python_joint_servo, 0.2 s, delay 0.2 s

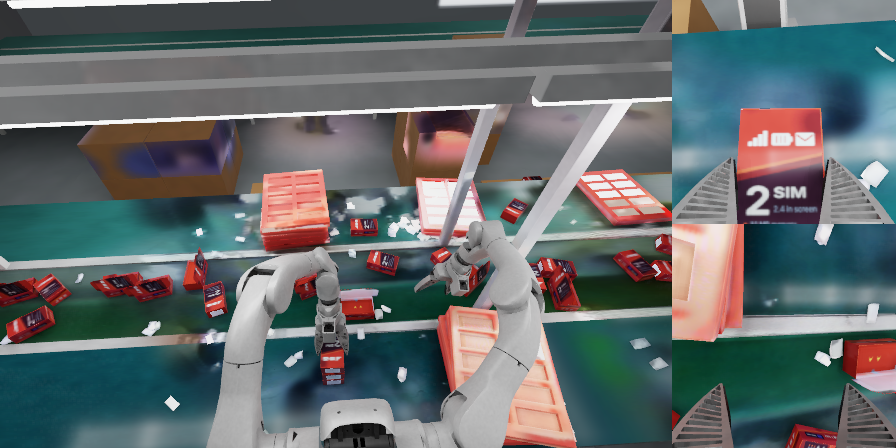R joints 70 -42 -150 -57 -54 67 -19, 557 -363 200, 10 25 -96, 0 97 25, 118. L joints -76 -6 159 -82 -30 -55 -33, 359 37 163, -31 -1 -95, 6 100 -3, 90. Camera -107 34 1324, 68 -3 -73, -6 -100 -2
right.servo_j([1.217, -0.740, -2.616, -0.997, -0.949, 1.170, -0.338])
right.gripper.move(0.118)
left.servo_j([-1.321, -0.102, 2.770, -1.439, -0.527, -0.958, -0.580])
left.gripper.move(0.090)

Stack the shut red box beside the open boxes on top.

left.servo_j([-1.273, -0.052, 2.720, -1.444, -0.541, -0.891, -0.669])
left.gripper.move(0.050)
